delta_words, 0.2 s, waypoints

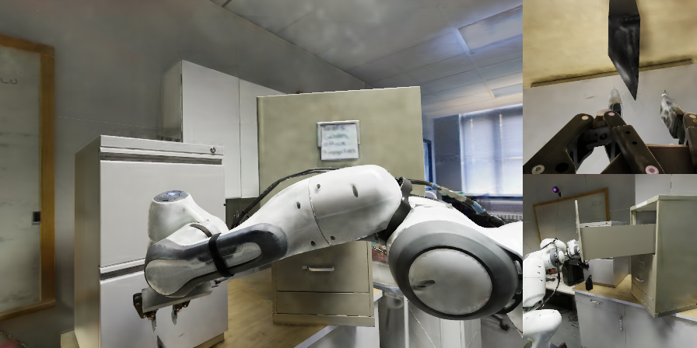R -256 347 651, -20 91 37, -87 1 -49, 45. Camera 552, 0 -3 100, 100 3 0

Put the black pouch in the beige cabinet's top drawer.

R right 6 down 1 away 1 tipnear 1 cw 1 close 1
